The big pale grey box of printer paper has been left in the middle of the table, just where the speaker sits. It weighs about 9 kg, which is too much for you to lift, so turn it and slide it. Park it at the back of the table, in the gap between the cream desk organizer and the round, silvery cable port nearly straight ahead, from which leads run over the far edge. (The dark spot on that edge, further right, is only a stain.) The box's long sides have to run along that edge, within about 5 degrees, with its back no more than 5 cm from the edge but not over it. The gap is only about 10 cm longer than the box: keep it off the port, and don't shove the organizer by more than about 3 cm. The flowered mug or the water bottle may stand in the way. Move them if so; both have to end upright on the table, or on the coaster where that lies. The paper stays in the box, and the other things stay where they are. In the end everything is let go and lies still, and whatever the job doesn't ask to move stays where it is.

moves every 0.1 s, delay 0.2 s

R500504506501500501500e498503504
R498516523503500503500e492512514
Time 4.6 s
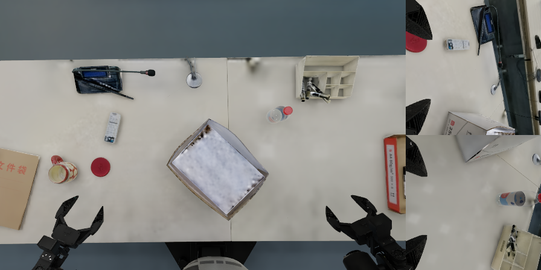C588 R615735198481584550592498539092e599711101 L395733202532558575592500460093e427715092

R491531546505499506500e484521529
R478540568508498508500e478527543
R461540587512496509500e472527553
R443533599514494510500e470523560
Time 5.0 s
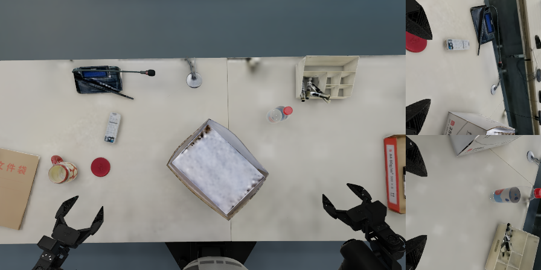C588 R614743211477580555592499540092e595716109 L395733202532558575592500460093e427715092

R431521601514493510500e471516563
R428507593513493508500e473508559
R437497574511495506500e478503548
R457494545507496504500e486500530
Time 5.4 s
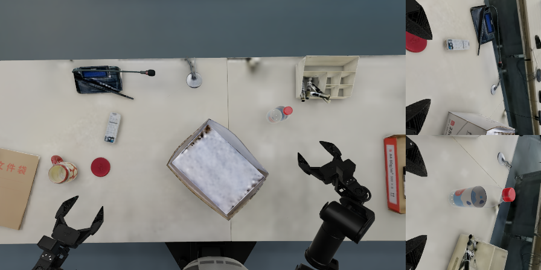C588 R594755251465564568589500546092e585724131 L395733202532558575592500460093e427715092

R481497518502498502500e495499513
R496499504
hold
hold
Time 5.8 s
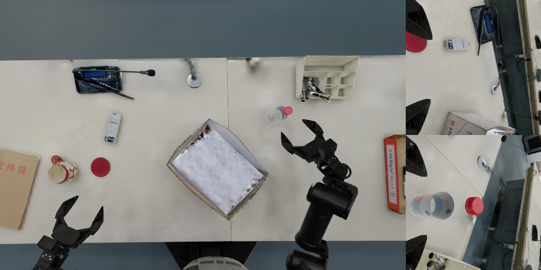C588 R581754268459557571587500550092e580725143 L395733202532558575592500460093e427715092

hold
R498503504
R496507508
R494508509
R493508509e509497502
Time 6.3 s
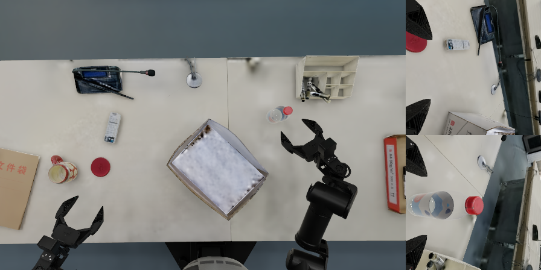C588 R580754269459557571587499550092e580725143 L395733202532558575592500460093e427715092

R493507509e512496502
R496509507
R494508508
R494507509
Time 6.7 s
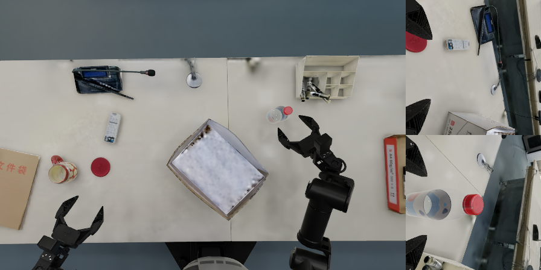C588 R578757273459557571587500550092e583724145 L395733202532558575592500460093e427715092

R493507509501500501493e506497504
R493507509501500500493e508497504
R496508507500500499491
R493506508500499500494
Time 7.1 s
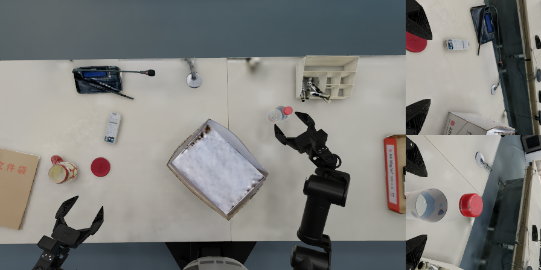C588 R576760276459556572587500549090e583723147 L395733202532558575592500460093e427715092

R493506508500500501494
R494506508
R495505505e507496504
R497502503500499500481e510496502
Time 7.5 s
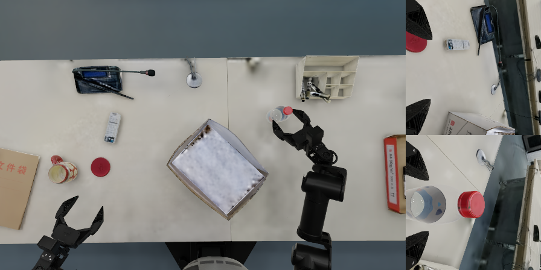C588 R575763279459556572587499549081e584722150 L395733202532558575592500460093e427715092

R500502501500499499482
R499501501500500500468
R499501501500500500477
R499500501500500500482
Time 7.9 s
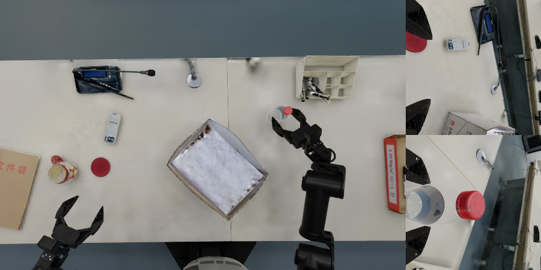C588 R574764281459556572587499550065e586722150 L395733202532558575592500460093e427715092

R499500501500500500482e507497500
R499499500500500500483e508497500
R500498500
R499495500
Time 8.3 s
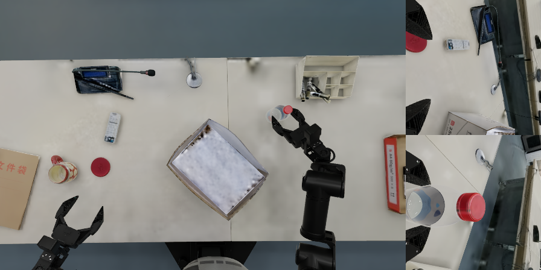C588 R574764281459556572587500550062e587721151 L395733202532558575592500460093e427715092

R499492500
R499488501
R500485501
R500483502
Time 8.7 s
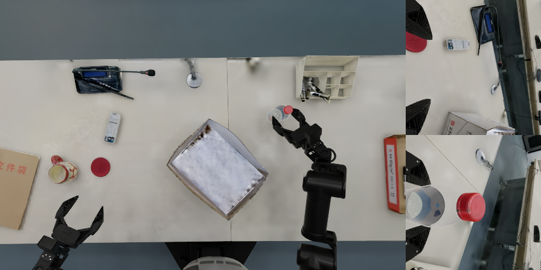C588 R573762281459557572587499550062e587721150 L395733202532558575592500460093e427715092

R500481502
R500487501
R500493502
R500498501
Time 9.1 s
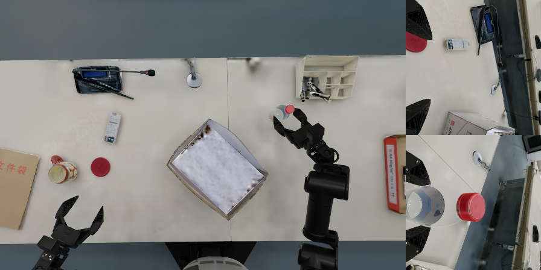C588 R573757281459557572587499550062e588720151 L395733202532558575592500460093e427715092

R500498501
R500498501e506497501
R500498501
hold
hold
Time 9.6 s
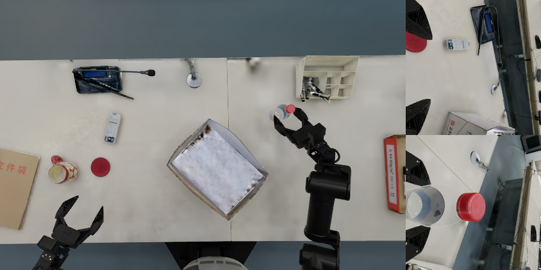C588 R574756281459556572587500550062e589720151 L395733202532558575592500460093e427715092

hold
R518499505500503499490e503498503
R566496514501511498490e506495507
R622493517501521497490e511491512
R653494507501526499490e514488514
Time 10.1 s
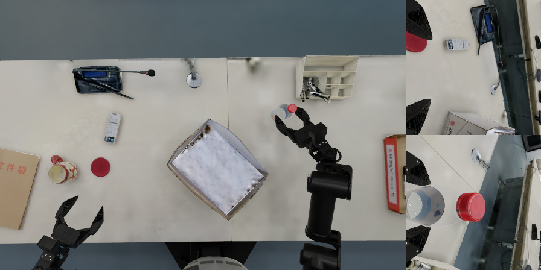C588 R579756282462557573588499547062e590719152 L395733202532558575592500460093e427715092

R647497492501526501490e514487514
R618503481499522503490e512489511
R570503483499513504490e508492508
R528499493501505502490e503496504
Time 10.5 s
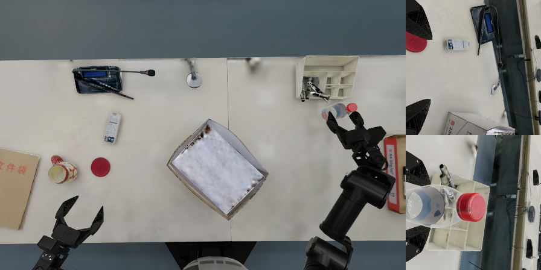C588 R635756280489557581599497515062e595715156 L395733202532558575592500460093e427715092

R506498500
hold
hold
hold
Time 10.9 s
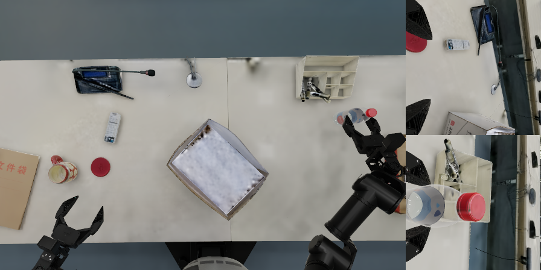C588 R647756277494557582600499508062e596714158 L395733202532558575592500460093e427715092

hold
R501505500 L500500500500500500476
R501511500 L500500500500500500476
R501516499499501501490 L500500500500500500460
R500515499 L500500500500500500468e494492492
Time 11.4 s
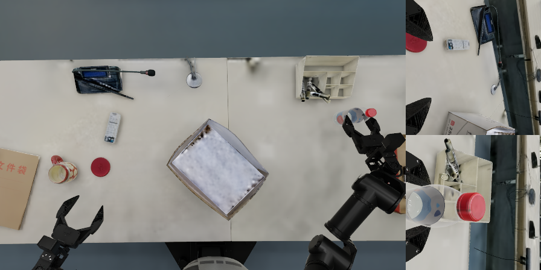C588 R647757277494556582600499508062e596714158 L395733202532558575592500460083e427714092

R500511500 L500500500500500500460e492490490
R500508500 L499501498499500501469
R500505501 L500500500500500500460
R500504501 L500499501500500500468
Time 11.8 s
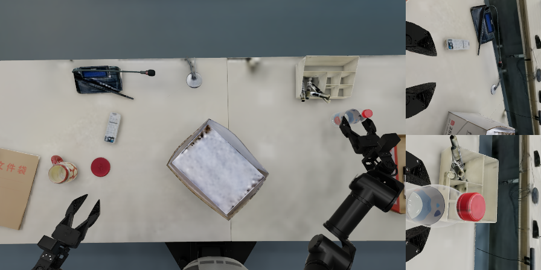C588 R647763276494557582600500507062e596714158 L395733201532558575592500460038e425712090

R500503500 L500499501500500500480e492490490
R500503500 Le492488489
R500502499500501500530 L499502498
R500502499500501500530
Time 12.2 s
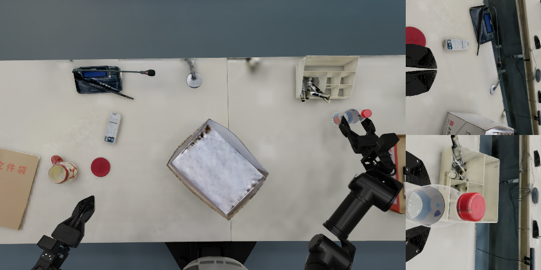C588 R647764277494557582600500507062e596714159 L395732202532558575592500460000e424711089

R500501499500500500526
R500501498499500500511 Le493490491
R501497494 Le493488490
R502494490 L500501498
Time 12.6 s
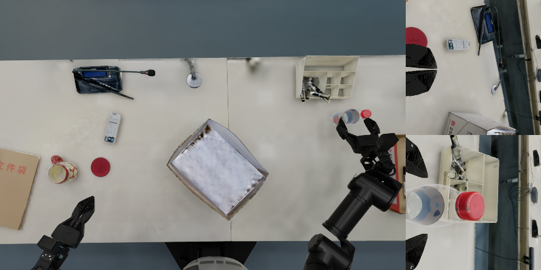C588 R647764277494556582600500507090e596714158 L395732202532558575592500460000e423710088

R503493487
R502494487
R501494487 Le494490492
R501494487 Le493489491
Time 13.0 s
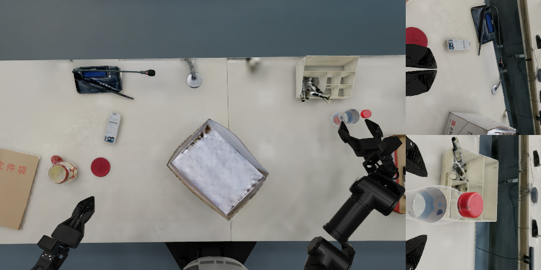C588 R648761273495557582600499507092e596715155 L395733201532559574592500460000e421708086

R501494487
R501494488
R501494488
R501494488
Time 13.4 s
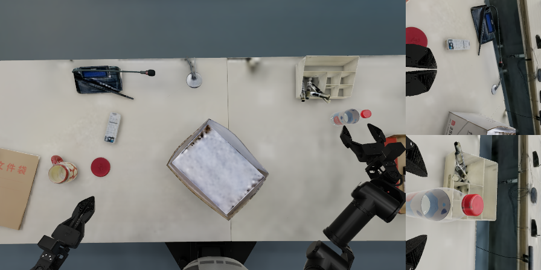C588 R648758268495557582600499507092e595717151 L395733201532559574592500460000e420705084

R500497492 Le494489493
R500497493500500501490 Le493489492
R499495493500500501490 L499502498
R501495493500501500492
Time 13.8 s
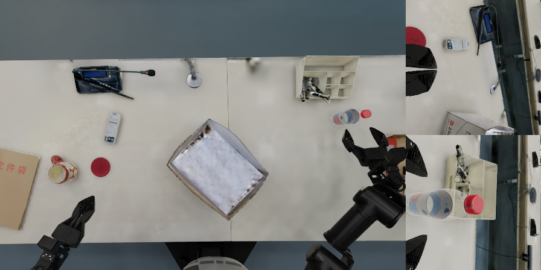C588 R648755265494557582600500507090e595718148 L395733201532559574592500460000e419704083

R500494495500500500469
R500495496500500500472
R501494497500500500478 Le494490494
R501495497499500500492 Le493489493
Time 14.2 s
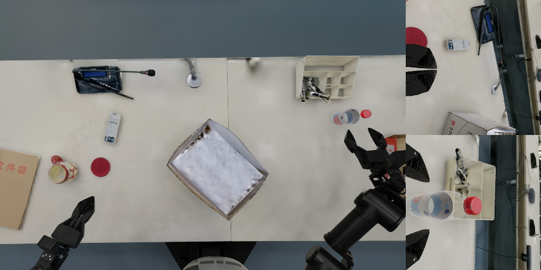C588 R648753263494556582600500507070e595718147 L395733201532558574592500460000e418703082

R501495497499500500471
R501495498500500499472
R501496498500500499479
R501497497500501500492
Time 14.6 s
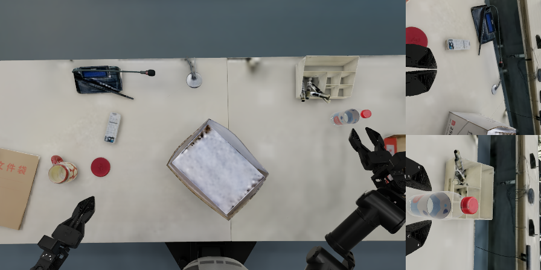C588 R648750262494556582600500507042e596718146 L395733201532559574592500460000e416701081

R501497497 Le495491495
R500497498 Le494490495
R500499498
R500499498499500500472
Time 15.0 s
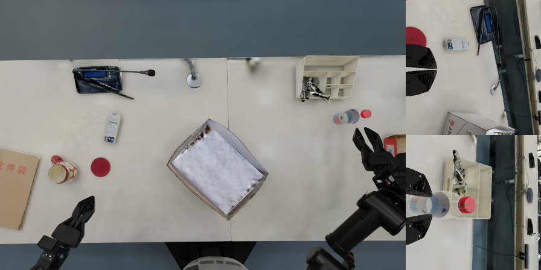C588 R648748262495556583600500507028e596718146 L395733202532558575592500460000e416699080

R501499498499500500472
R501497499500500500481
R500498499
R500498498 Le495491496
